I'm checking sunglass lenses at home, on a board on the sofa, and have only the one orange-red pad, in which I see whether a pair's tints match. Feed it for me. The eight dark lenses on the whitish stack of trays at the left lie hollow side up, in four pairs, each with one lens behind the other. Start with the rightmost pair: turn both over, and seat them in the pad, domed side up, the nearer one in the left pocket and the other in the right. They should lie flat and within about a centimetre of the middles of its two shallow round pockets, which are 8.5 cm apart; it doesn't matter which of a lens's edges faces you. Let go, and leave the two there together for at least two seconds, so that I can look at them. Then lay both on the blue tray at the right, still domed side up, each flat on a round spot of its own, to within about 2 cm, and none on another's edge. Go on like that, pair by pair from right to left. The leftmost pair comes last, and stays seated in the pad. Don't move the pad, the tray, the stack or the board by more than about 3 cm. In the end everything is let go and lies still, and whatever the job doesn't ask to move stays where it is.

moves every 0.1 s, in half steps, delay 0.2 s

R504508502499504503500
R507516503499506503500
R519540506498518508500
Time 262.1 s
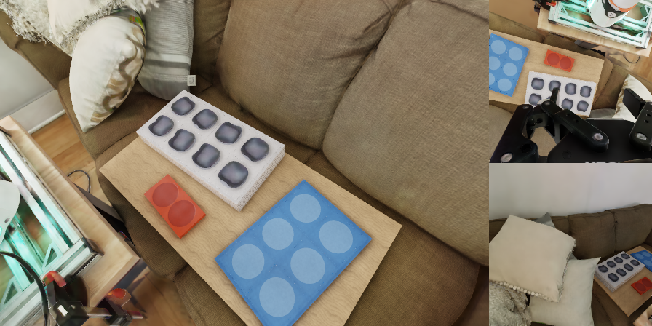C559 R429505329478597486412486546087e347443270

R530562511497528514500
R539580515496536519500
R545590516496540522500
R539578515496536519500
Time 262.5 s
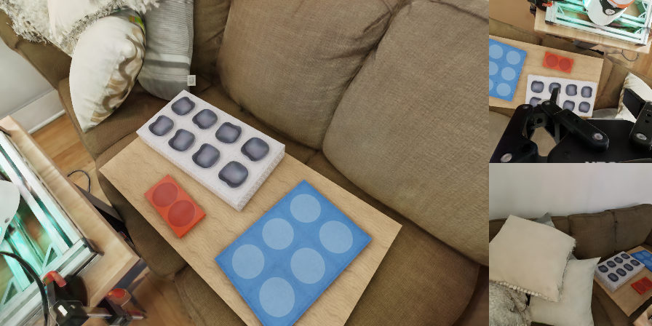C559 R431511329472595487418483554087e351442273

R540576516496536519500
R541574518496538519500
R538564517497536517500
R546566517497538517500
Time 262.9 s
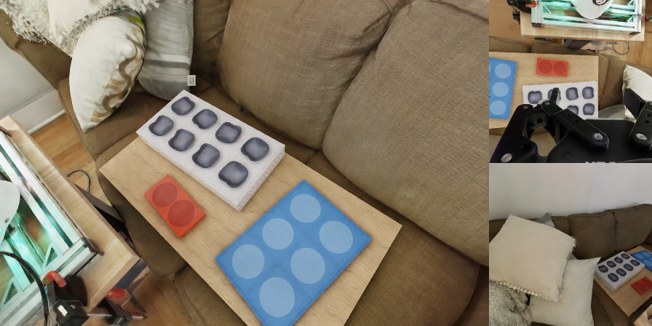C559 R436526331459591491432476569087e361441282

R548568518495538518500
R546556517496534515500
R548562518495536518500
R551566521495538518500
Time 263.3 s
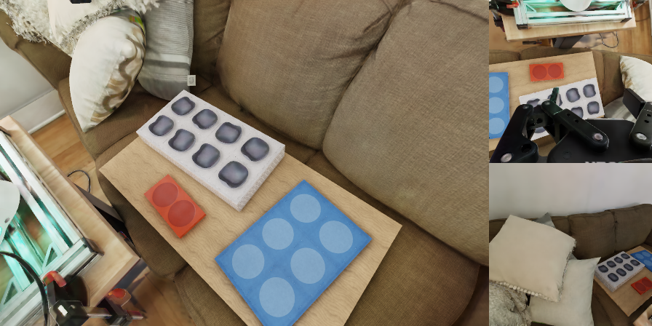C559 R441537333451587497447473580087e370441289

R550562519497536517500
R553568517495536518500
R556572518494538519500
R551562518494534516500
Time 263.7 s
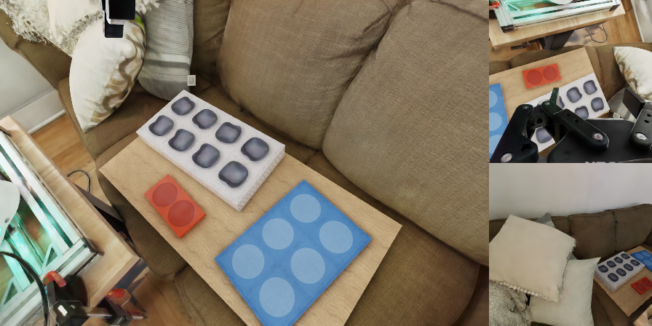C559 R445546335445583504461470587087e378443296

R553566517495534518500
R554570519495536518500
R553564517494534516500
R556570518495536518500
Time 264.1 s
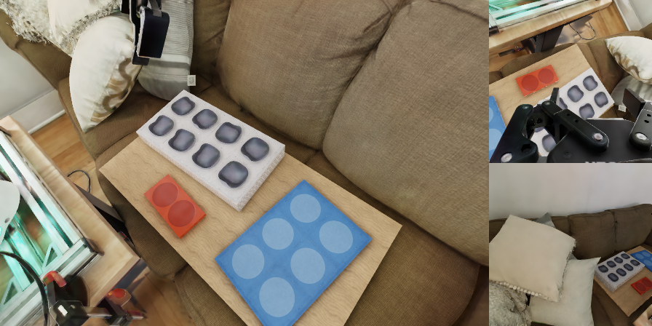C559 R451558337438577513481470593087e390449304

R558574518494538519500
R553564517494532516500
R553568514494534519500
R555572516494536519500
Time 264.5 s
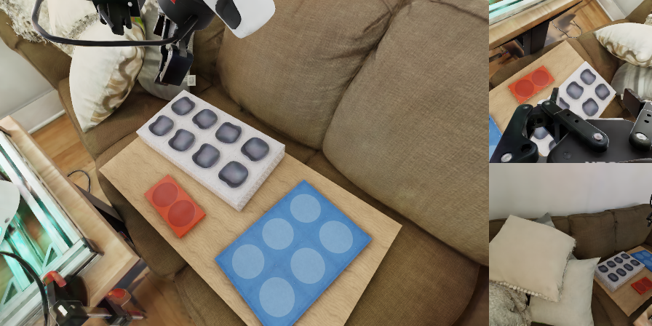C559 R456569339435572522500471596087e400456309

R549560515495532518500
R552564515496532519500
R553568517495536521500
R548562518495532521500
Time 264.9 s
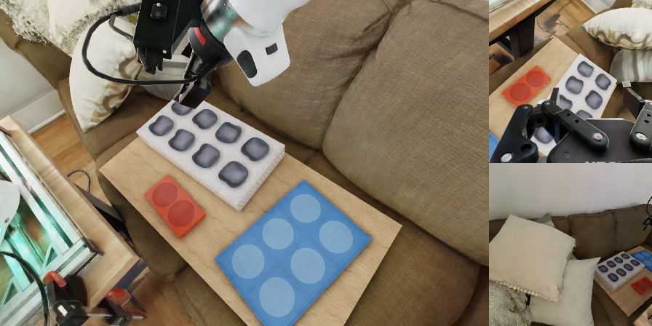C559 R461579341434569530515473595087e409463312

R548566518496534522500
R549570522497536524500
R545558520497532521500
R547562519499532523500
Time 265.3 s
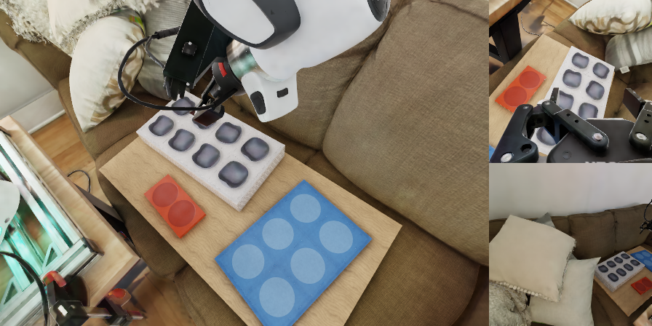C559 R467590343435565540534478591087e417472314

R550566519497534524500
R548560520499532523500
R550566519499534523500
R551570521500536524500
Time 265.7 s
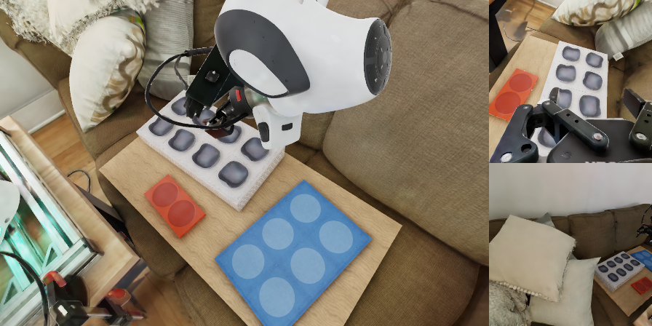C559 R473603345437559550552484584087e425483313

R547558519499532523500
R548564520499532523500
R551568521499532523500
R549562522499530520500
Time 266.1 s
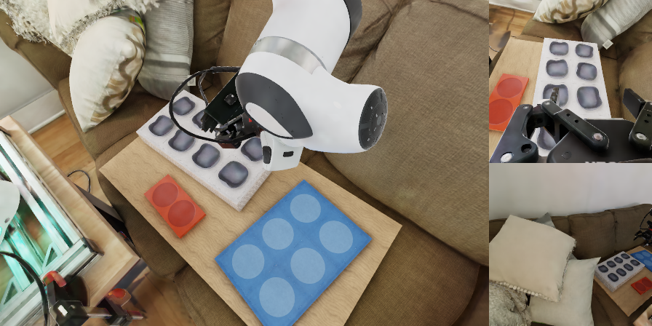C559 R477612346441555558565490576087e430492312

R548570520500526517500
R548576520500522514500
R546576522501518512500
R545582523501512509500
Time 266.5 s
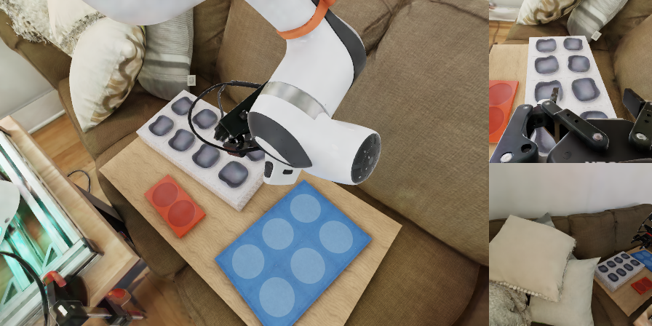C559 R482623348444551565575497566087e434503310

R542584522501508504500
R539580522
R535568520
R533556516
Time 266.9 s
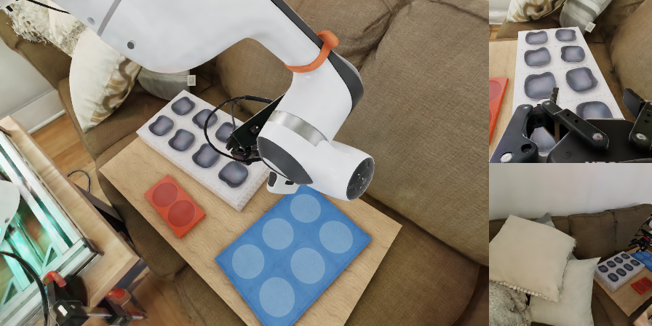C559 R485635350445550567577499564087e437515308

R531544513502506503500
R530536511502506503500
R527528511502506503500
R526522509502506503500
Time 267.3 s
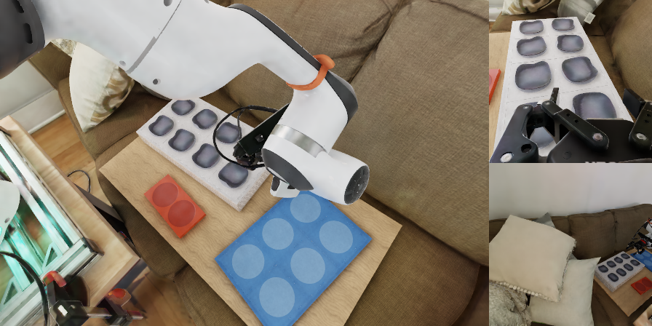C559 R486643352445550567577499564087e437525307

R523518509502506503500
R520516508502506503500
R518514509502508503500
R517512508502508503500
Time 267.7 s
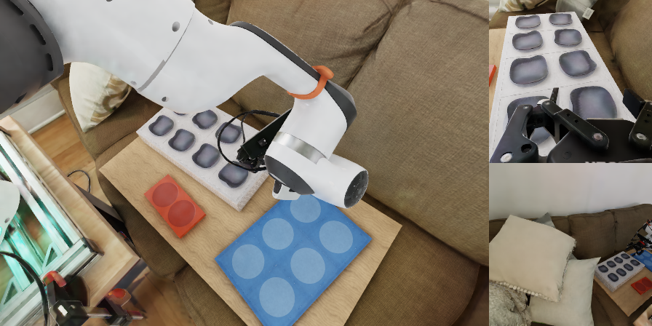C559 R487647352446550567578500563087e437529306

R517508508502508503500
R517506508502506503500
R517502508502506503500
R517500508501506502500
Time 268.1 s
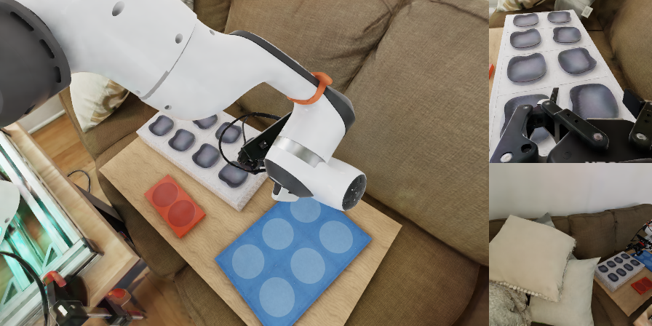C559 R487648352446550568578500562087e437531306

R516498506501506502500
R516498506501506502500
R512498504
R508500502
